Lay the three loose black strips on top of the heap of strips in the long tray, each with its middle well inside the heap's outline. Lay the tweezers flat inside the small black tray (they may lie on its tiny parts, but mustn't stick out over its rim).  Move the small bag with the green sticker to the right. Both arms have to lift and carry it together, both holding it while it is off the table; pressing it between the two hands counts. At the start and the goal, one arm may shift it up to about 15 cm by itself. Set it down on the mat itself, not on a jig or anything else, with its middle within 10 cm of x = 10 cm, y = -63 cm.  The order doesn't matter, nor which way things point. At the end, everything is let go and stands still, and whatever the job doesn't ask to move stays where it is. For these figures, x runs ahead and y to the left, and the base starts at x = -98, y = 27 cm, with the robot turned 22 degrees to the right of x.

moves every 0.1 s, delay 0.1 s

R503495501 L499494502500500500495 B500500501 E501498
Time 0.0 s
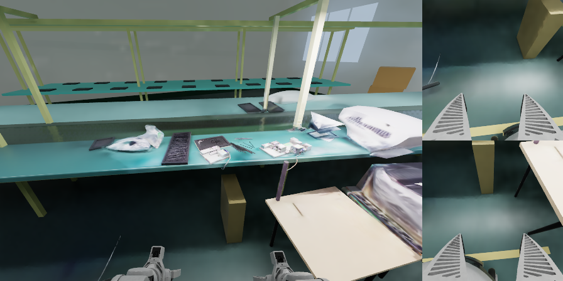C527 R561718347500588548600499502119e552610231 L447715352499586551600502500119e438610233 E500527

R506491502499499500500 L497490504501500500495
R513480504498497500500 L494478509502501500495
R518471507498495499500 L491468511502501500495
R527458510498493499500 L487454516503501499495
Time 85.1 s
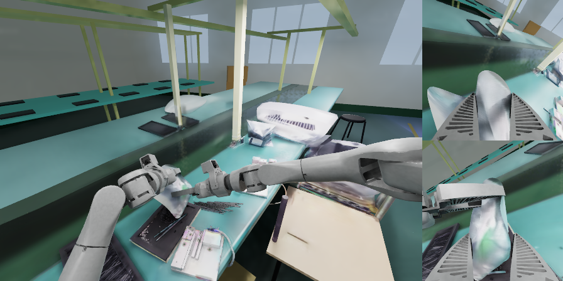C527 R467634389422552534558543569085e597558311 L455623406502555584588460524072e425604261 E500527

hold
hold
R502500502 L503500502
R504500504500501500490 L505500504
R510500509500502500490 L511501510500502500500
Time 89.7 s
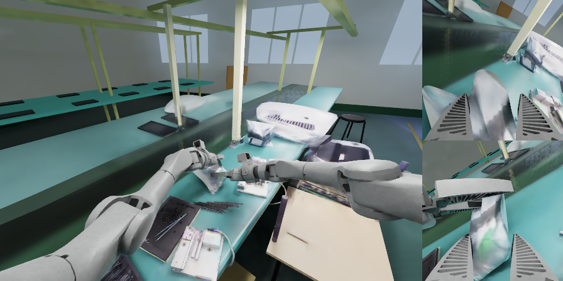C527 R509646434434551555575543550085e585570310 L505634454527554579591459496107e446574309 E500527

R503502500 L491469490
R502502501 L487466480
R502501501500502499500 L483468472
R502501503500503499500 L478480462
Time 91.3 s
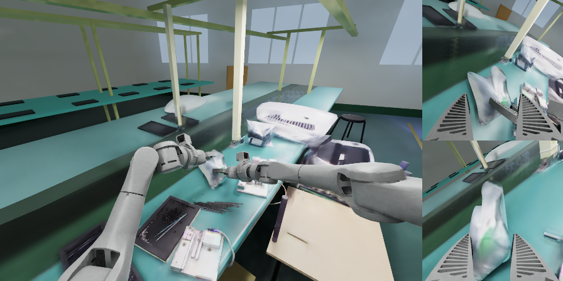C527 R513647443450552569586542530085e585571310 L492614425527554579591459496107e436594288 E500527

R497499507501506501500 L497501501
R497499507500505501500
R497499506500505500500
R498499505500504500500
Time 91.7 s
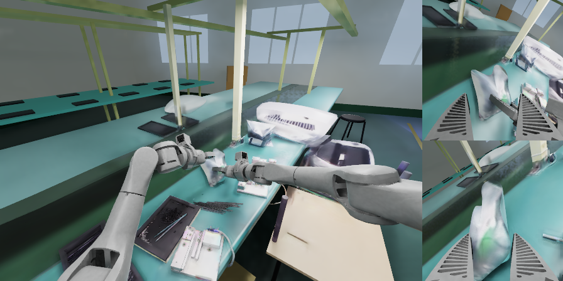C527 R513647446456552573588542523085e583572310 L492614425527555579591460497107e436594288 E500527

R497499503
R498499502
R498499501
R498499500
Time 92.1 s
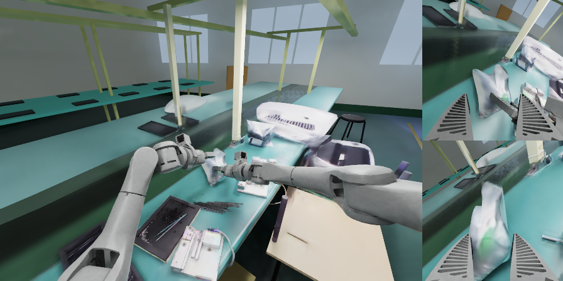C527 R513647447458552574588542521085e582572310 L492614425527555579591460497107e436594288 E500527

R498499500
R498499500
hold
hold
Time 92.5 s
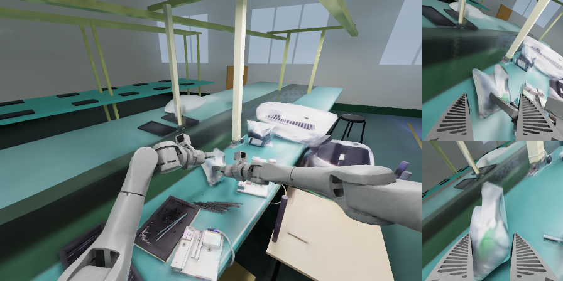C527 R512647447458552574588543521085e582572310 L491614425527555579591460497107e436594288 E500527

hold
R500500500500500500526
R500500500500500500526
R502497496500500500515
R505493493
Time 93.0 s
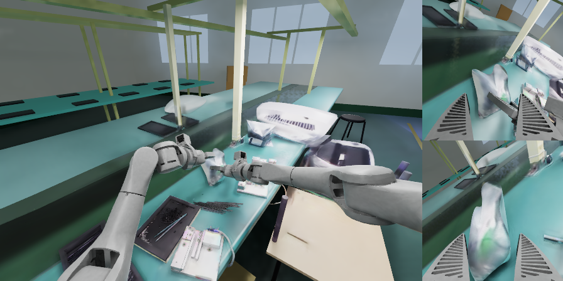C527 R512647447457552574588543521108e583572309 L491614425527555579591460497107e436594288 E500527

R512484484
R516475478
R520468474
R521464474
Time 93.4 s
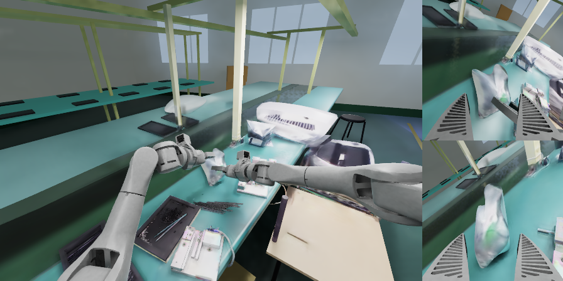C527 R515641439457552574588543520108e595569306 L491614425527555579591460497107e436594288 E500527

R520463476
R518464479e531489481
R514473486e521494485
R510490487
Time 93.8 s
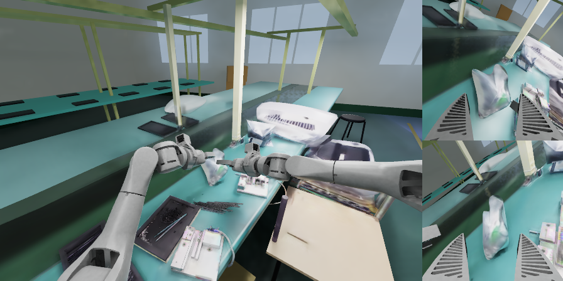C527 R521626430457551575588543521108e609563300 L491614425527555579591460497107e436594288 E500527

R505499493
R502499499
hold
hold
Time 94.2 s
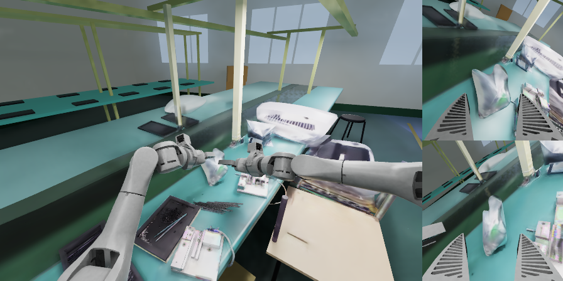C527 R523625428457552574588543520108e612562298 L491614425527555579591460497107e436594288 E500527

hold
hold
hold
hold
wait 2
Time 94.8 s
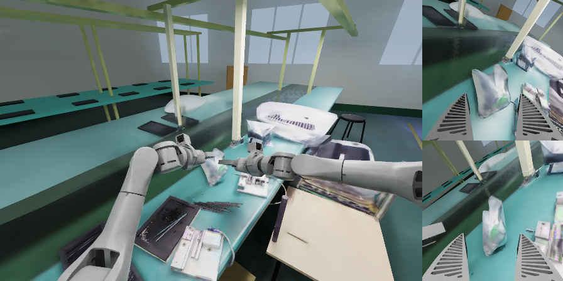C527 R523625428458552574588543521108e612562298 L491614425527555579591460497107e436594288 E500527

hold
hold
hold
hold
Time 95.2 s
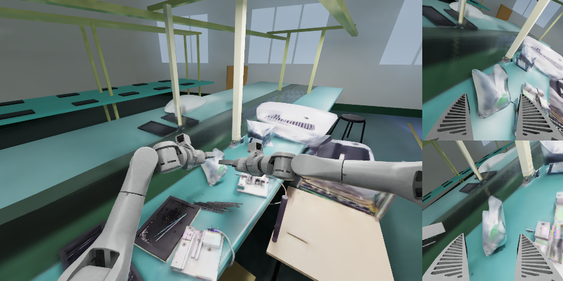C527 R523625428458552574588543521108e612562298 L491614425527555579591460497107e436594288 E500527

done
